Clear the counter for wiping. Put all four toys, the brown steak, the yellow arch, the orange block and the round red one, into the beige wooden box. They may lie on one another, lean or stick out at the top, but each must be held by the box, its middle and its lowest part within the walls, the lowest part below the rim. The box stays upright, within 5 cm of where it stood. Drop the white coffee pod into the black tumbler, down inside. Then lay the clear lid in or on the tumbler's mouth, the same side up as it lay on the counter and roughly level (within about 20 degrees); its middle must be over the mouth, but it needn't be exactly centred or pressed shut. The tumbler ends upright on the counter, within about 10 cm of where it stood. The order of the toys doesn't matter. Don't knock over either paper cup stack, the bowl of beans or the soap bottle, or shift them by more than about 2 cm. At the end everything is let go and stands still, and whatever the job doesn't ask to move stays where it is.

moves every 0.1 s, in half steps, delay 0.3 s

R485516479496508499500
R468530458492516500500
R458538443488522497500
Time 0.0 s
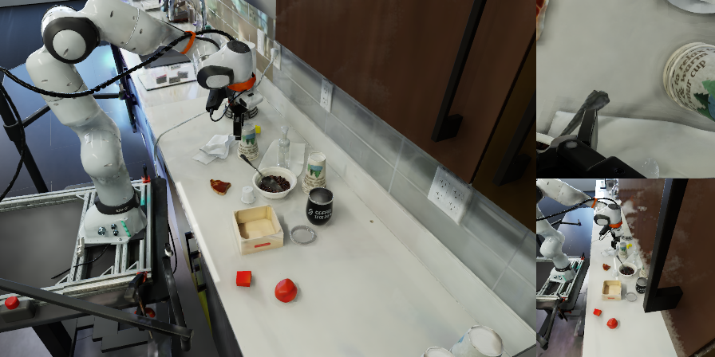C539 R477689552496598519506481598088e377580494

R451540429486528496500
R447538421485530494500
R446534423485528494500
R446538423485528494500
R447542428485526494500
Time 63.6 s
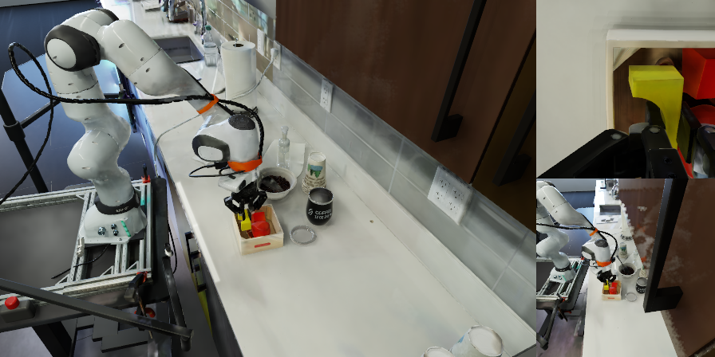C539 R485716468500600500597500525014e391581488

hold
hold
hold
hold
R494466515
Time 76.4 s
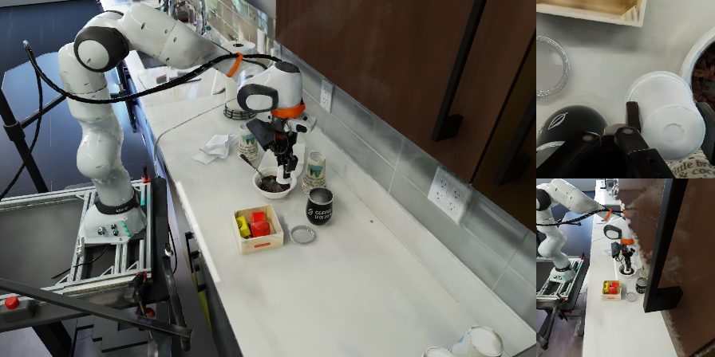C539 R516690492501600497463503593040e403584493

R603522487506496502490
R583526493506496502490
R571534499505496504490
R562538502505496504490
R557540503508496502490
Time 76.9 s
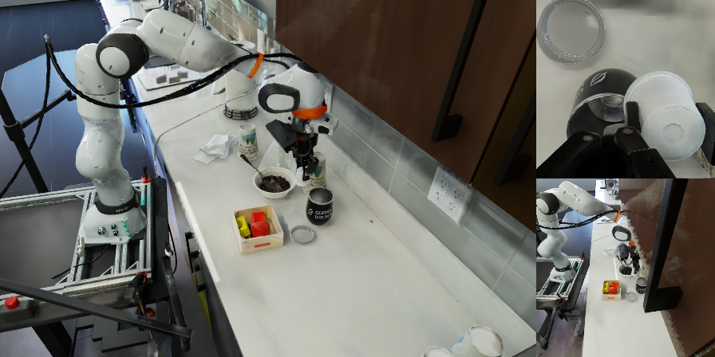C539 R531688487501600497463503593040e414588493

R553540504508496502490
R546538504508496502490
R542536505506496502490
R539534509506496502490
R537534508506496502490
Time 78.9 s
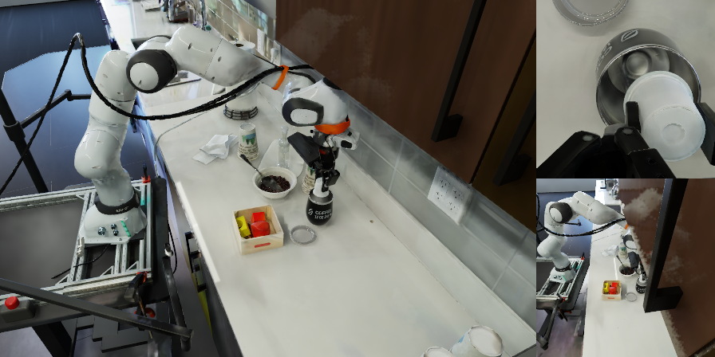C539 R545696484499600500462500592040e429598493

R495498503
R494498500
R494498500
R494498500
R494498500
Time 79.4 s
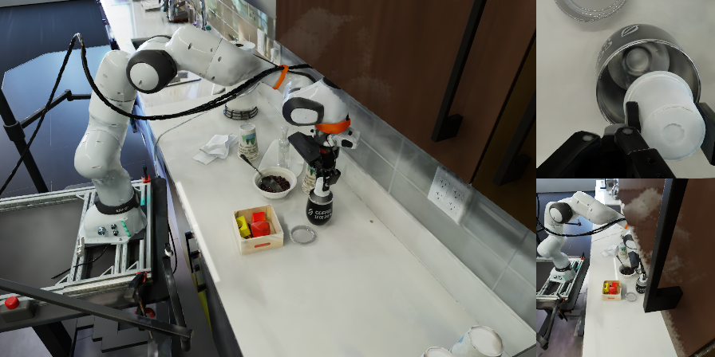C539 R545696485500600500461500592040e429598493

R494500492
R494502486
R494510486
R494516490
R495518495
R496520499
R498522499
R498522499
R500518500
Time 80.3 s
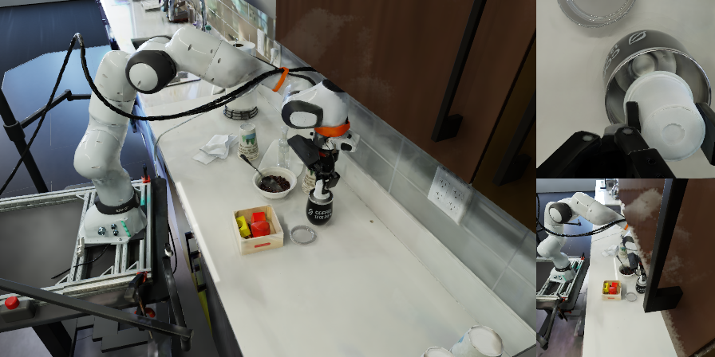C539 R545697483500600500462500593040e429598492

R500512500
R502510501
R502508499
R502508499
R502508499
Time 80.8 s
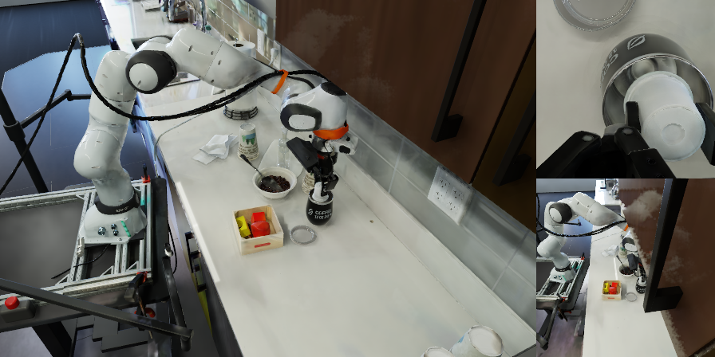C539 R544699483500600500462500593040e429598492

R502506499
R502506499
R504504499
R504504499
hold
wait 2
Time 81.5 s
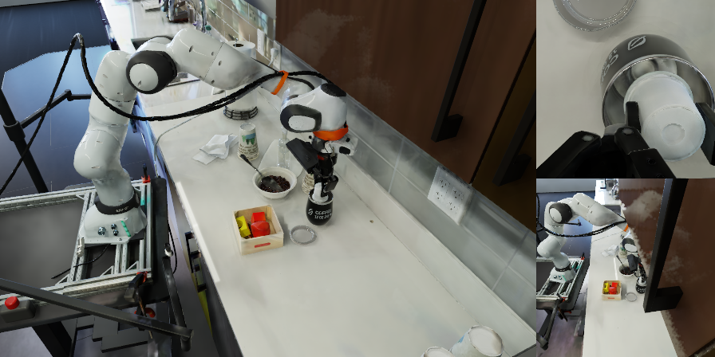C539 R544700483500600500462500592040e430598492

hold
hold
hold
hold
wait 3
R498500499499500502540
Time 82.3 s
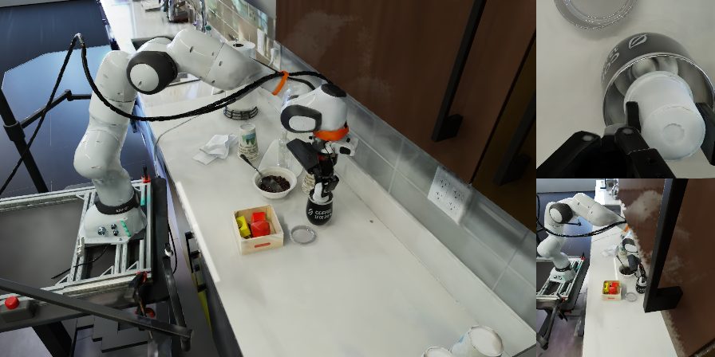C539 R545700483500600500462500592040e430599492

R498500499499500502540
R496498499499500502540
R496498499499500502540
R496498499499500502531
R496498499499500502522
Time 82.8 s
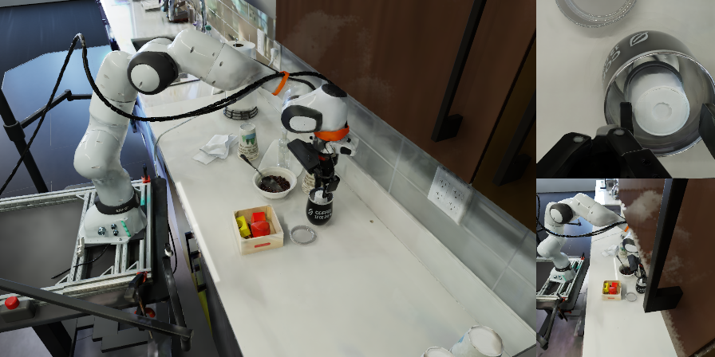C539 R545700483500600500462500592052e430599492

R496500499499500502513
hold
hold
hold
hold
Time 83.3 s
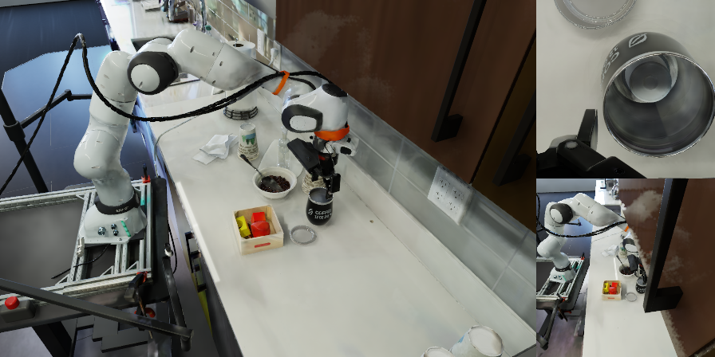C539 R545700483499600500462499592088e430599492

hold
R481496478498486499500
R460494458498472499500
R440498438500462500500
R424502430501458498500
R422518435499460498500
R431530450499466496500
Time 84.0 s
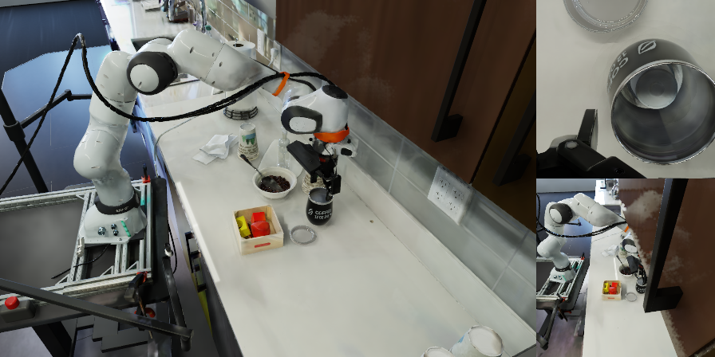C539 R543701480499600500454499589088e430599492

R441538467497472495500
R457526484497480495500
R465524491497484495500
R471518492498488493500
R473518493498490493500
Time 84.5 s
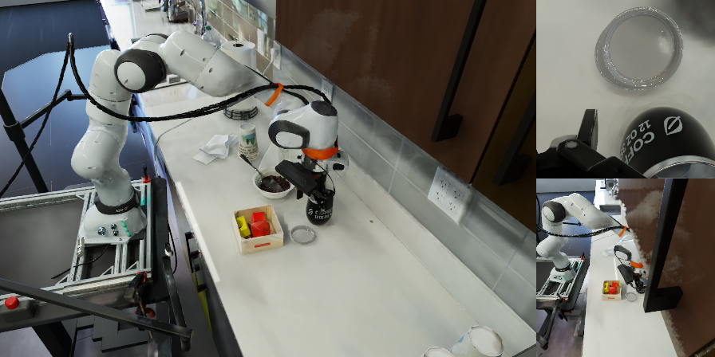C539 R534706468497600501437497578088e426596488

R475516493497490495500
R477512494497492495500
R481510495497492495500
R483510495497494495500
R483512495497494495500
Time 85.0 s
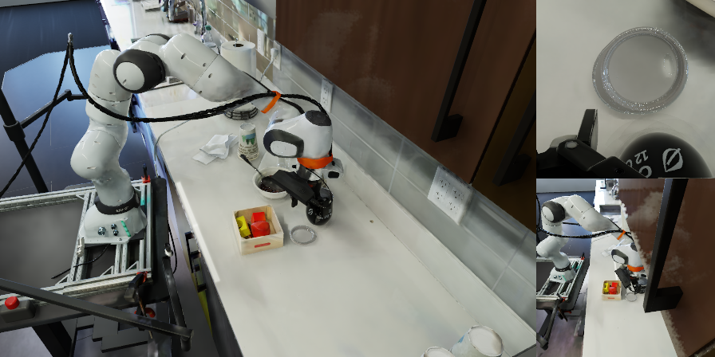C539 R531711466497600501432498573088e426596487

R485512496498494493500
R486508496498494493500
R488502499499496496500
R489498501
R491496502
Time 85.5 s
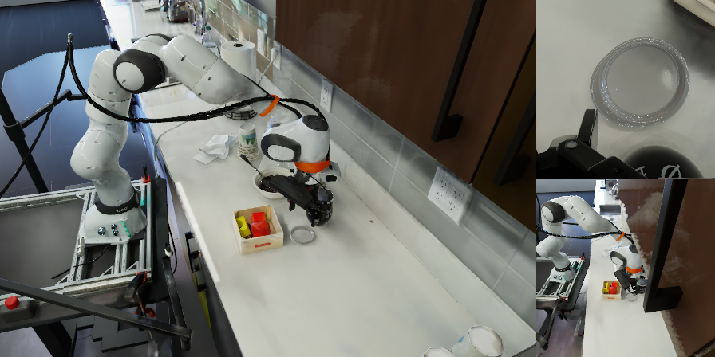C539 R529714465497600500430498572088e426596487

R493496504
R493496504
R493496504
R491494502
R492494500
R494494500
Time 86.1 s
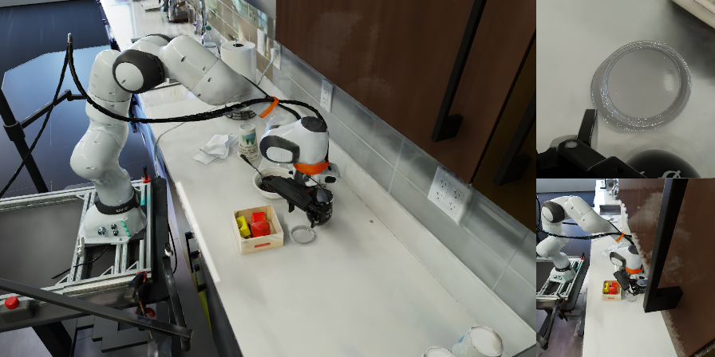C539 R529715465498600500430498571088e426595487

R498496499
hold
hold
R502504501
R502504499
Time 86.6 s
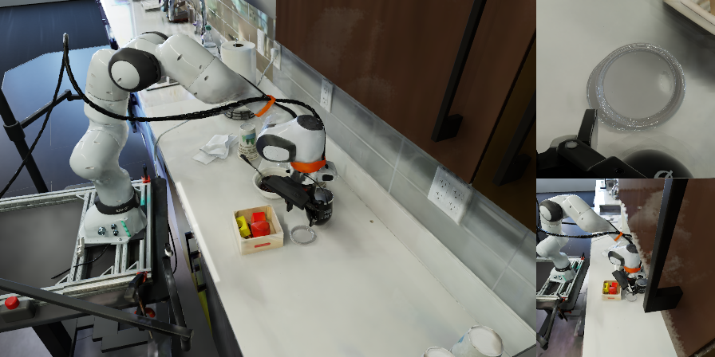C539 R528714465499600500429499570088e424594487

R502504499
R502502499
R502502499
R502502499
R502502499
R489522511500498500460
R476536520500496500460
R467544528500494500460
R473532522500496500460
R482530514498496499461
R490526506498498499471
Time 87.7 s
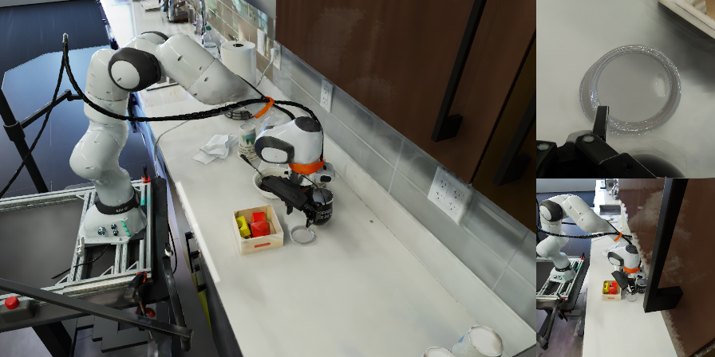C539 R526717466499600500429499570070e424594487

R495528505498498499481
R497528503500500500491
R501528504
R503526503
R503526505
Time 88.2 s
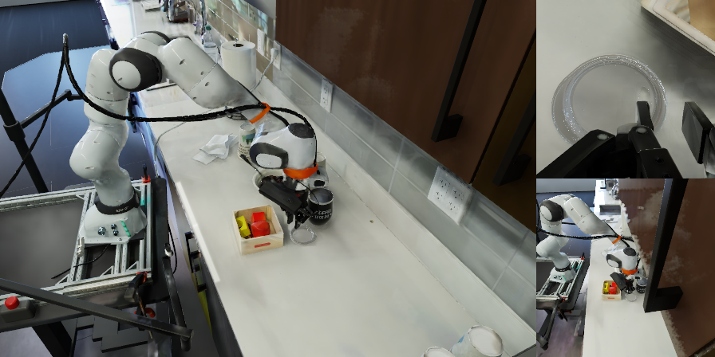C539 R523722468500600500428500569026e424594487

R503524505
R503522505
R503516505
R503512505
R503508505
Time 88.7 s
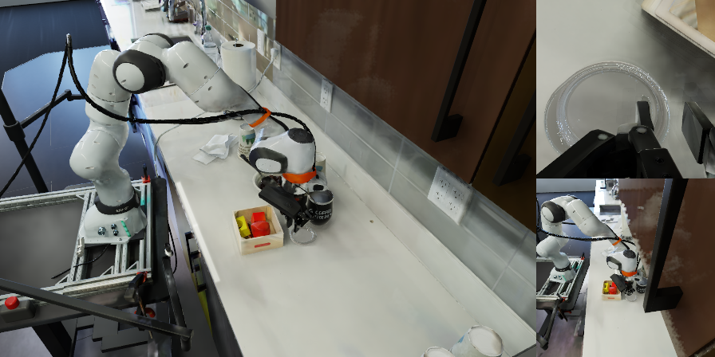C539 R523727468499600499428500569027e426595487

R503506505
R503504505
R503504505
R503504505
R503504505
R503502505
R503500503
hold
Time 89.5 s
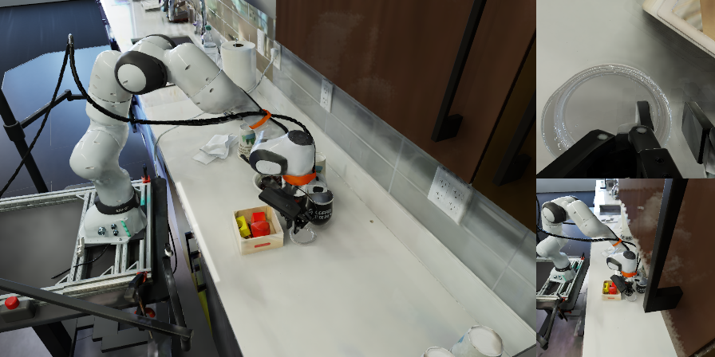C539 R523728468499600499428500569027e426596487

hold
hold
R503498497
R503498497
R503498497
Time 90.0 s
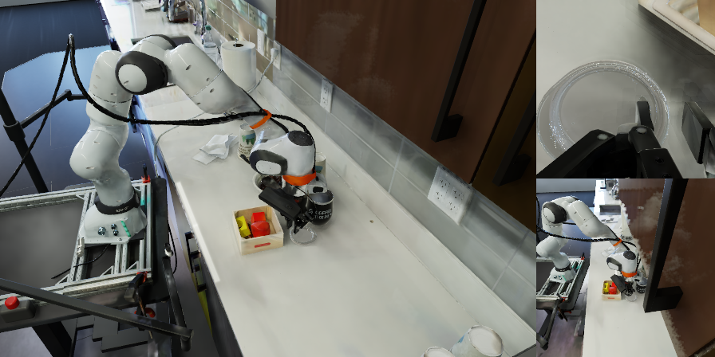C539 R523728469499600500428500569027e427596487

hold
hold
hold
R498502499500500500473
R498502499500500500473
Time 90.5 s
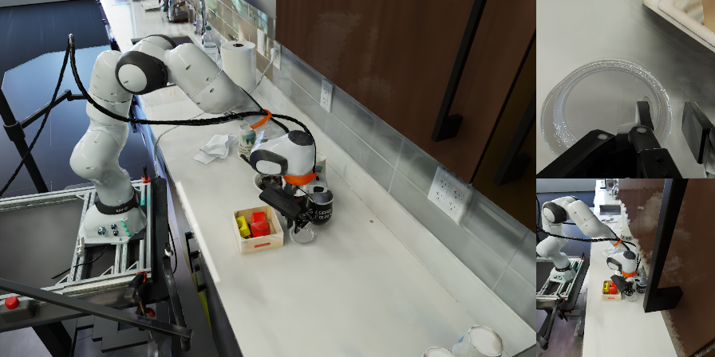C539 R523728469500600500428500569027e427596487

R498500499500500500477
R500500500500500500486
R499500502500500500492
R499500502500500500492
R500500500500500500492
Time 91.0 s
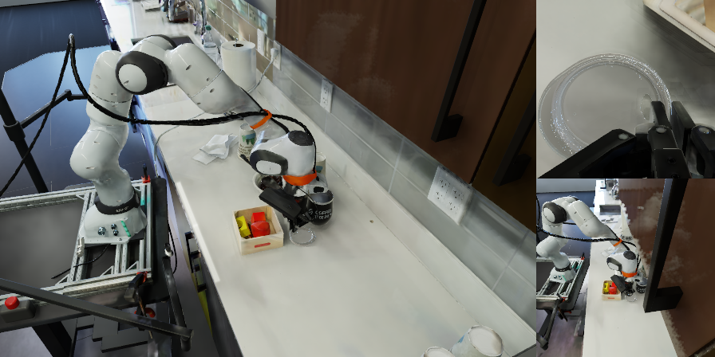C539 R523728469500600500428500569008e427596487

hold
R500462500
R500424500
R496390501
R489366501
R485356502
R482356499
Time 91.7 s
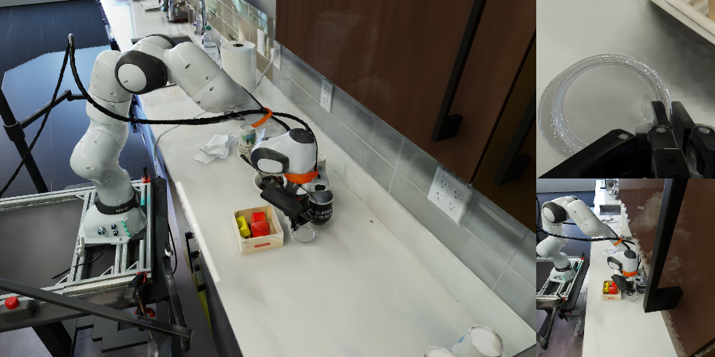C539 R525725469500600500428500569008e425595487

R493372511501510502492
R504388522503522503492
R521424539507536504492
R533454553509546505492
R540478559511550505492
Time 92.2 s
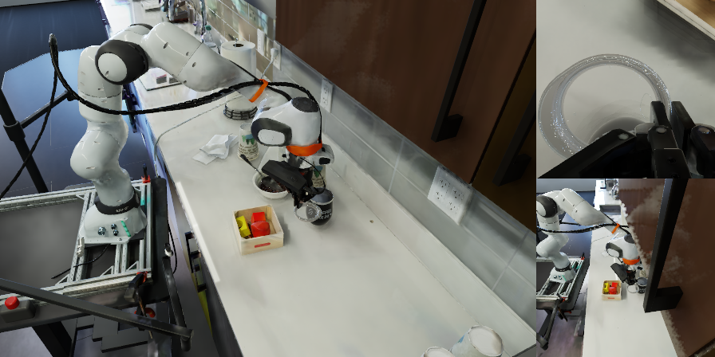C539 R526701470501600502428499570008e417590488

R548492559511552507492
R550500553511550507492
R548502546508546508492
R539502538506540508492
R527500524504528507492
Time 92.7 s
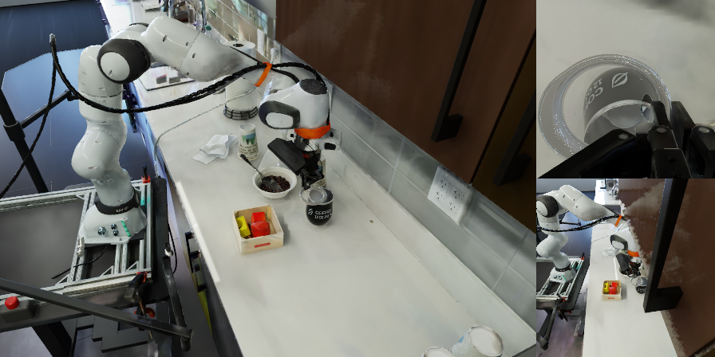C539 R533692480503600509449494586008e417590489

R521500520505524505492
R516500517505522505492
R514500516503520505492
R512502516502518507492
R512502516502518507492
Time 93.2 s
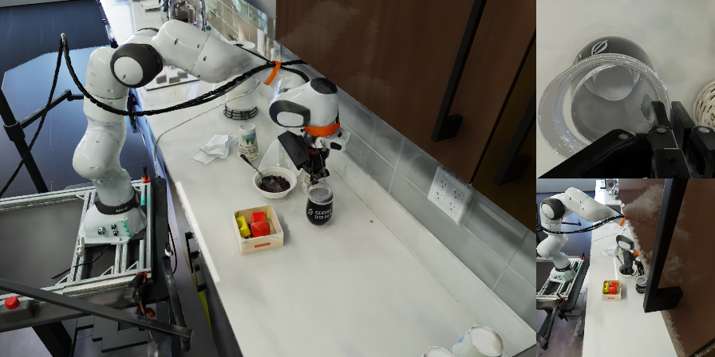C539 R539693487503599513466489593008e423593491

R512502516502518507492
R512502516503518505492
R509502513503514505492
R504500507503510505492
R501500502501508504492
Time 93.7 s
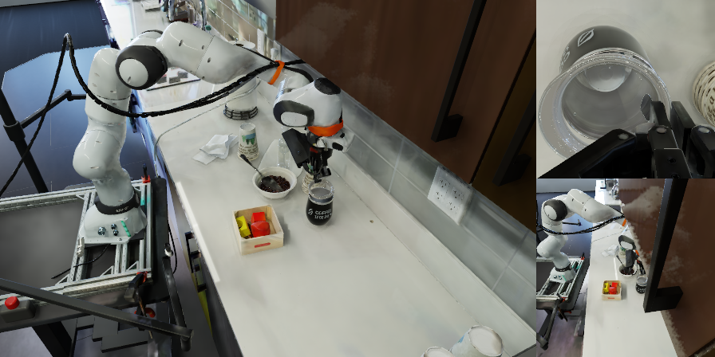C539 R542694490503599514474487596008e425595491

R499498502501508504492
R498498501501506504492
R498498501501506504492
hold
hold
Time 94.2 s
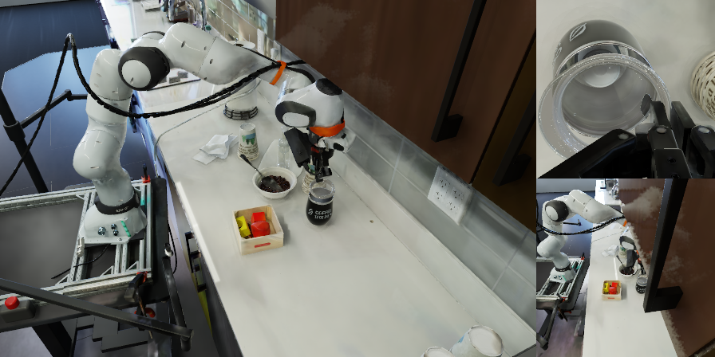C539 R543694491503599515477486596008e426596492

hold
R499508496
R499514496
R499518496
R499516498
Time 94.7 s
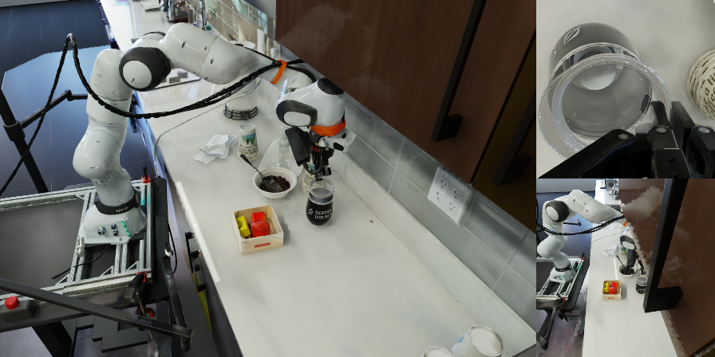C539 R543694492502599516480485597008e426596491

R501514498
R501514498
R502514494
R502514492
R504510493
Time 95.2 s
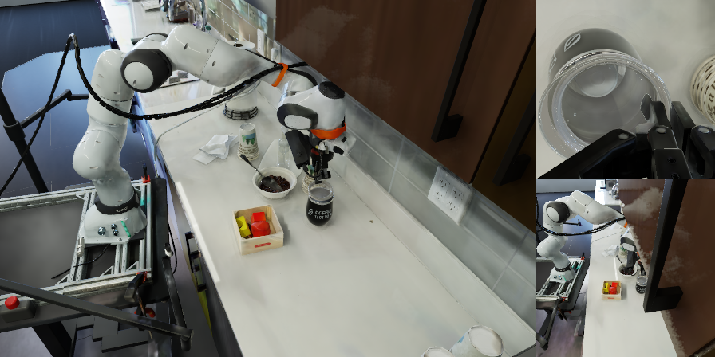C539 R542696491500599516480484597008e427597491

R504508495
R503506497
R503504497
R503504497
R503504497
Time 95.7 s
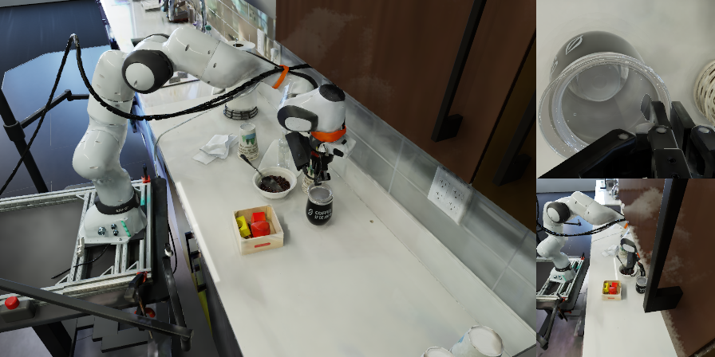C539 R542698491500599516481484597008e428597491

R501504498
R498504499
R496502499
R496500499
R496498499
R496496501
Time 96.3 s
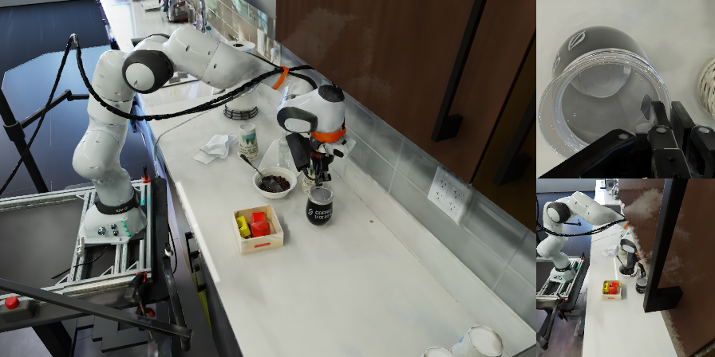C539 R543698491501599516481485597008e428597491

R496496501
R496496501500500500540
R496496501500500500540
R496494499500500500540
R496496499500500500540
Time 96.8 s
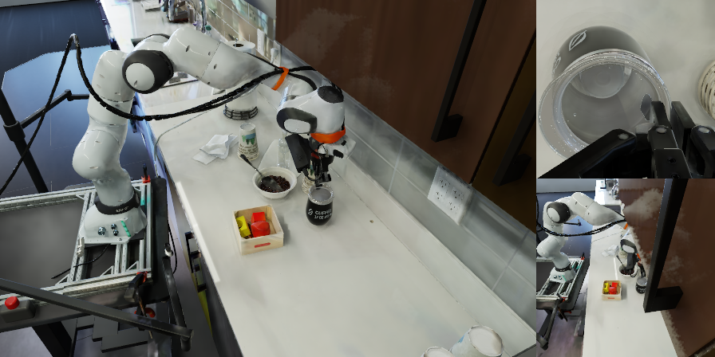C539 R543699490502599516480485597009e428597491

R494466498491500502540
R492436498481500503540
R475414499474500505540
R460402504469502506532
R464426505478504506523
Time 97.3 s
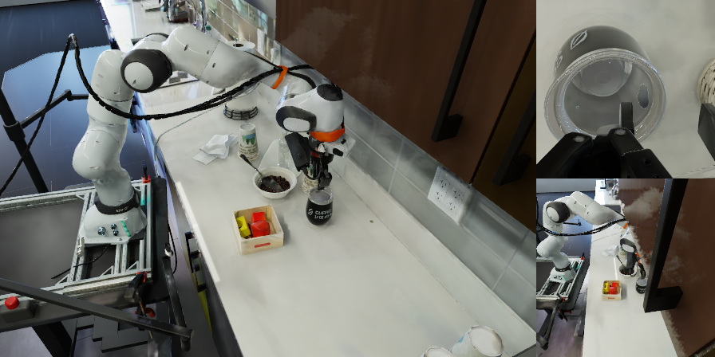C539 R543697490502599514479487597052e427596491

R475458499486506505514
R483488493493506504505
R491506487493506504500
R492510490494506507500
R496506493495506505500
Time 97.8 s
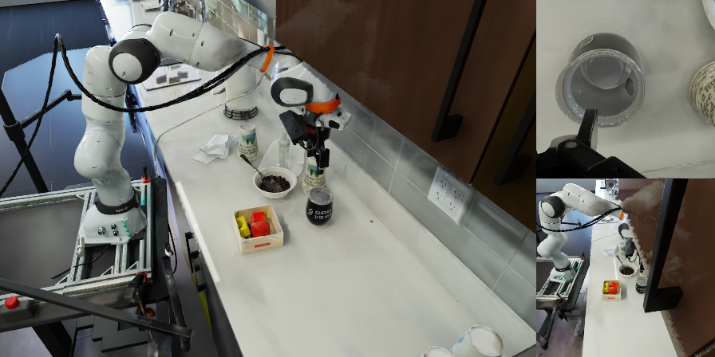C539 R539683492502600503477498597088e420591493

R499502498495504503500
hold
R504502501
R504502499
R505502497
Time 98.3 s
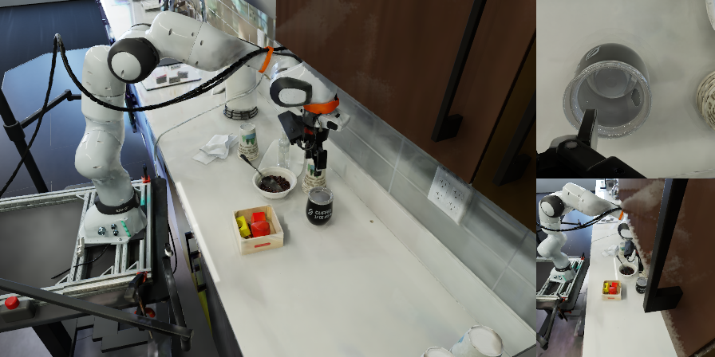C539 R537683490500600500479500598088e419591493

R507500498
R506500500
R506498500
R504498501
hold
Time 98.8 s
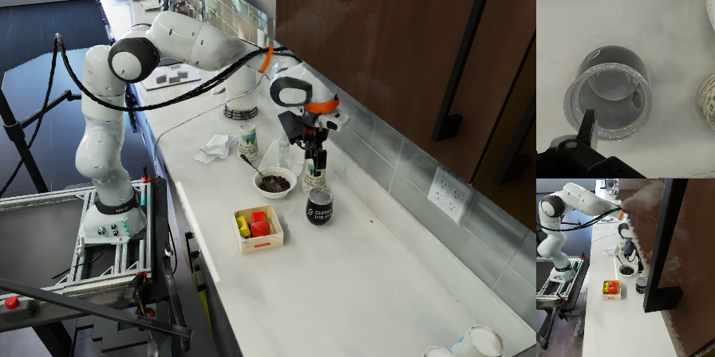C539 R537684490500600500480500598088e419591494

hold
hold
hold
hold
hold
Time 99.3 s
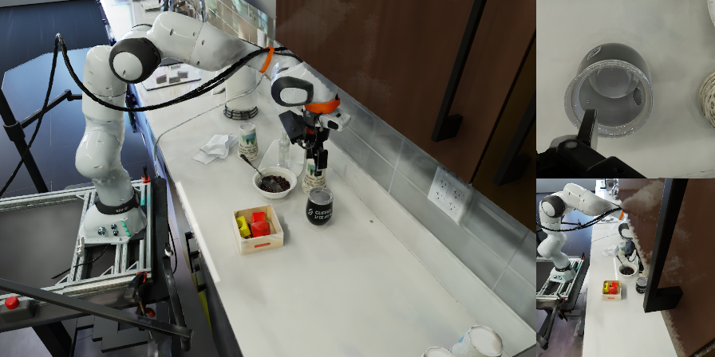C539 R538683490500600500480500598088e420592494

hold
hold
hold
hold
hold
